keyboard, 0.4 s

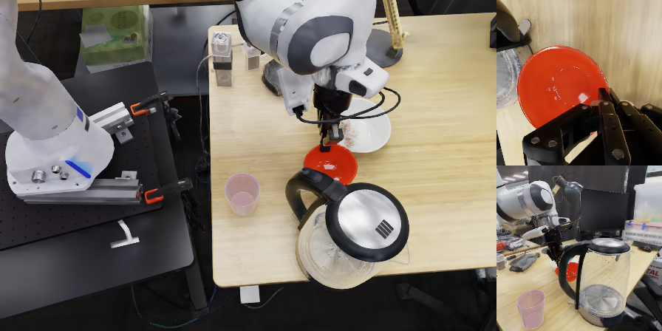R 168 628 363, 5 95 -31, -5 31 95, 4. Camera 709, 0 89 45, 100 0 0

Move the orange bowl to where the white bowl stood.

> f1 x4
